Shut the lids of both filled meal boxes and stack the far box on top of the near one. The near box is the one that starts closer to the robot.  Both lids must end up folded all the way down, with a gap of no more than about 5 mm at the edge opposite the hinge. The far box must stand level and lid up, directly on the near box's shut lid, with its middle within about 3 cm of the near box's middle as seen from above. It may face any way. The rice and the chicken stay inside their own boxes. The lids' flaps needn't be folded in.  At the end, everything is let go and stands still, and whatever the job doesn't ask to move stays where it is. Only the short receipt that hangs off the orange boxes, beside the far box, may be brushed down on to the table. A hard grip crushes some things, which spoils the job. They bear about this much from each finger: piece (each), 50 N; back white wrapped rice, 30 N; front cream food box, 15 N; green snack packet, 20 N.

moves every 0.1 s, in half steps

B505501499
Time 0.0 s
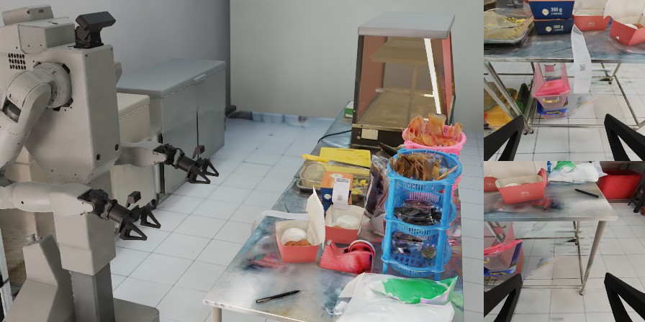C520 R431712648588535468465502406089e284701710 L476711762587536467464500407089e326702814 E500542

R500500504 B510503500
R500500504 B514504500
R501500504 B518505500
R501498504 B519506500
B519506500
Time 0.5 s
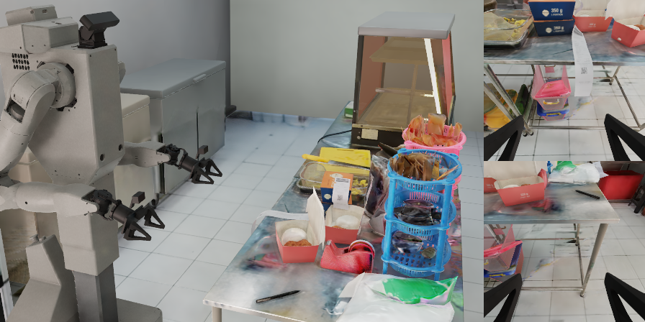C520 R435712648588535468465502406089e288701709 L480711762587536467464500407089e330702813 E500542

B519507500
B519507500
B519507500
B519506499
B519506500
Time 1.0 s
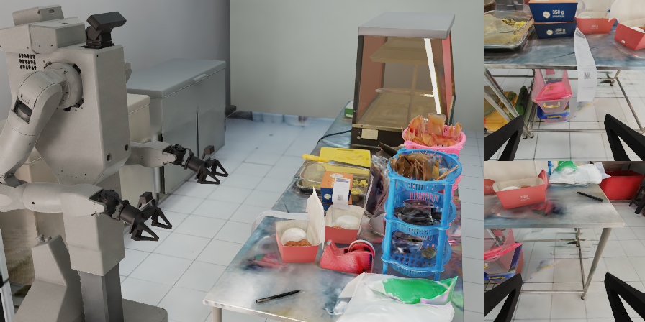C520 R441712647588535467465502406089e294701709 L486711761587536467464500407089e336702813 E500542

B519506500
B519506500
B519507500
B519507500
B519507500
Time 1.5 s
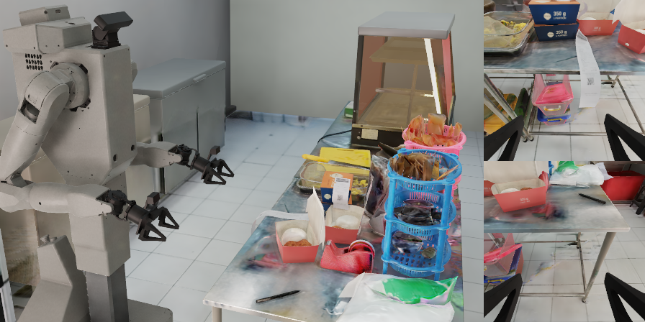C520 R446712647588535467465502406089e299701708 L492711760587536467464500407089e341702812 E500542

B519507500
B519506500
B519506500
B519506500
B519506500
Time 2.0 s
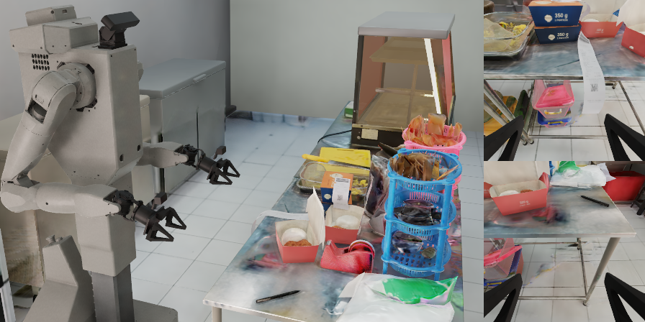C520 R453712646588535467465502406089e306701707 L498711760587536467464500407089e348702811 E500542

B519507500
B519507500
B519507500
B519507500
B519506500
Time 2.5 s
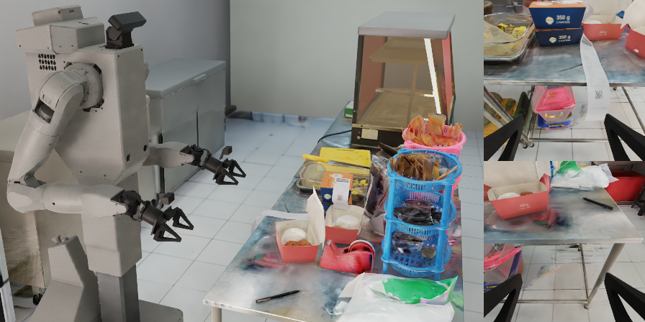C520 R458712646588535467465502406089e311701707 L504711759587536467464500407089e353702811 E500542

B519506500
B519506500
B519506500
B519507500
B519507500
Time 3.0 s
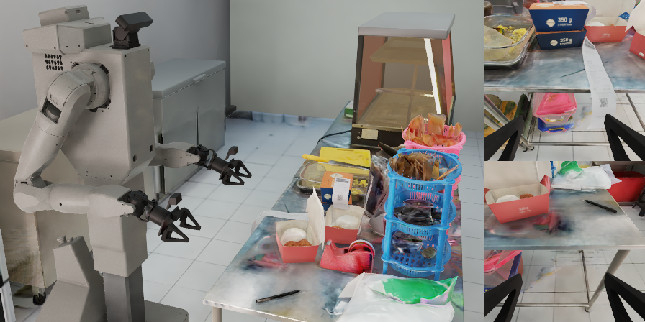C520 R465712645588535467465502406089e318701706 L510711759587536467464500407089e360702810 E500542

B519507500
B519506500
B519506500
B519506500
B519507500
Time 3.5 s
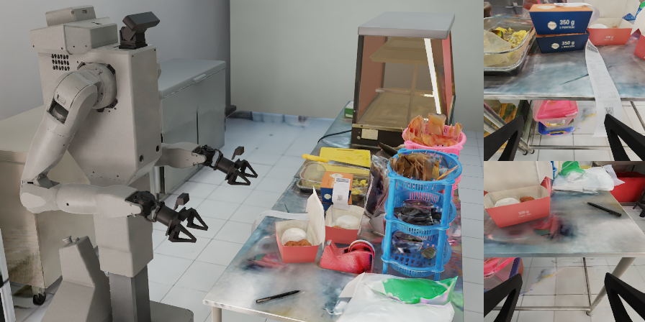C520 R470712644588535467465502406089e323701706 L516711758587536467464500407089e365702810 E500542

B519507500
B519507500
B520506500
B520506500
B519506500
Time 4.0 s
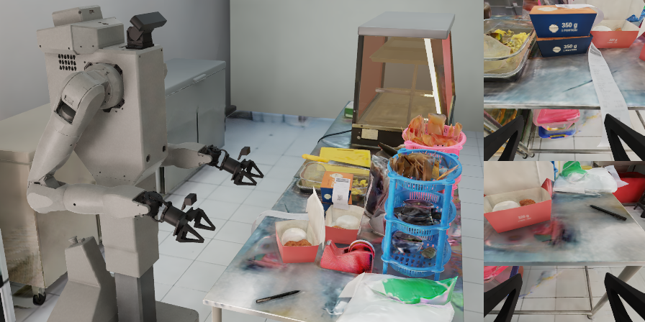C520 R477712644588535467465502406089e330701705 L523711757587536467464500407089e372702809 E500542

B514505500
B509504500
B505503500
hold
hold
